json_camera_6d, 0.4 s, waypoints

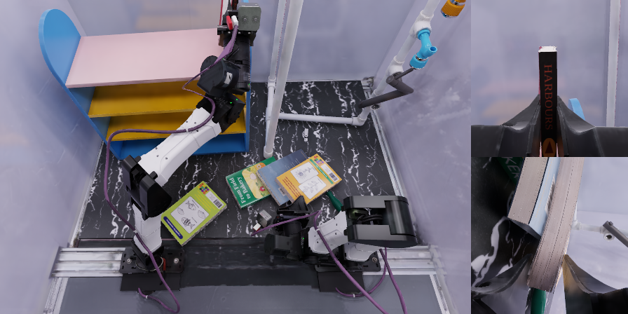R 209 151 967, -3 -71 71, 9 -71 -70, 33. L -4 -340 648, -2 -100 -6, 99 -3 11, 14. Camera 963, -3 -51 -86
{"right": {"position": [0.209, 0.151, 0.967], "rotation": [-0.996, -0.042, -0.078, 0.085, -0.705, -0.704], "gripper": 0.033}, "left": {"position": [-0.004, -0.340, 0.648], "rotation": [0.116, 0.061, -0.991, 0.993, -0.031, 0.114], "gripper": 0.014}}

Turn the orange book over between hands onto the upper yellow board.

{"right": {"position": [0.209, 0.149, 0.966], "rotation": [-0.993, -0.061, -0.097, 0.112, -0.700, -0.705], "gripper": 0.000}, "left": {"position": [0.012, -0.337, 0.670], "rotation": [0.129, 0.048, -0.991, 0.992, -0.011, 0.128], "gripper": 0.000}}
